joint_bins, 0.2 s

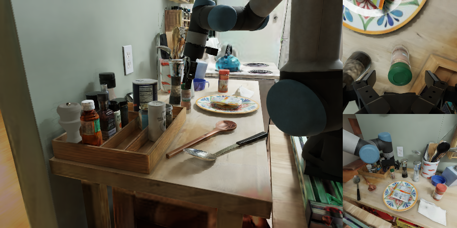R joints -220 -83 120 -131 -79 110, 489 -172 113, 18 10 -98, -50 86 0, 85. Camera 128 645 311, 44 -84 -34, -89 -46 0

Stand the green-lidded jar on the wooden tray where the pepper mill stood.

128 127 127 129 128 128 255
